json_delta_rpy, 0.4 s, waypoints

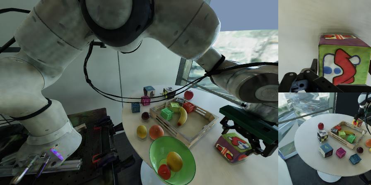R 698 -295 59, 0 0 -100, 13 99 0, 88. Camera 226 -364 427, 33 81 -48, 93 -36 2

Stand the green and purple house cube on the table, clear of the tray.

{"arm": {"position": {"x": 0.2, "y": -0.8, "z": 50.0}, "rotation": {"roll": -0.1, "pitch": 0.0, "yaw": 0.0}}}
